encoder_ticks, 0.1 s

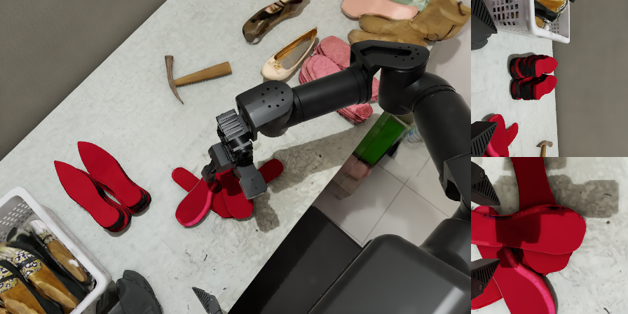R joints -58 -43 77 -105 24 -7 82, 390 -74 55, 1 10 -99, 36 93 10, 72. L joints 72 8 10 -142 10 -8 -7, 261 232 145, 94 -15 -29, -15 -99 2, 108. Camera 235 46 958, 18 -18 -97, -72 -69 0
1391,1559,2921,854,2319,1967,2983,72,2862,2145,2157,434,2165,1959,1966,108

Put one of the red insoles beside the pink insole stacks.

1401,1557,2926,864,2327,1954,2964,71,2862,2145,2157,434,2165,1959,1966,108
